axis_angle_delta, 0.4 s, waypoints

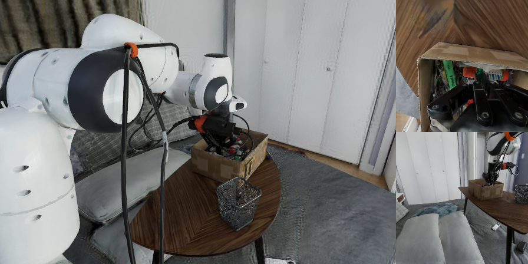R 619 69 93, 10 2 -100, -18 98 0, 9. Camera -56 -337 581, 72 53 -46, 58 -81 -3

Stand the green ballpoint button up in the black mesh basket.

position: -4.6 -3.8 13.1; rotation: 0.24 0.77 -0.59 24.9; gripper: 0.0
